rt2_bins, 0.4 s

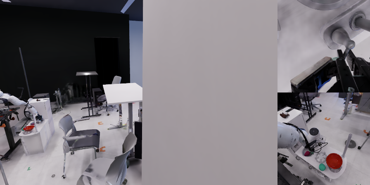R 720 143 61, 28 26 -92, 36 86 35, 13. Camera 1980 -2633 1281, 22 94 -26, 97 -23 0

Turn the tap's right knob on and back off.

0 128 130 129 120 122 149 220
